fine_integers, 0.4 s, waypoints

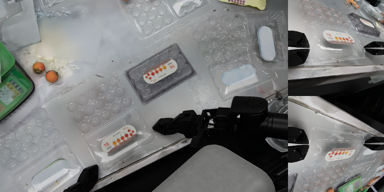R 267 -42 17, 30 76 -57, 80 13 59, 0. L 222 211 16, 53 -62 -58, -80 -14 -59, 0. Camera 201 32 1025, 18 -8 -98, -40 -92 0
26666,-4161,1681,-14179,-22210,-13478,0,22198,21122,1628,18630,-20433,14345,0

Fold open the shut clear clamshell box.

26494,-2585,1729,-14168,-22203,-13485,0,22363,19513,1628,18589,-20406,14361,0
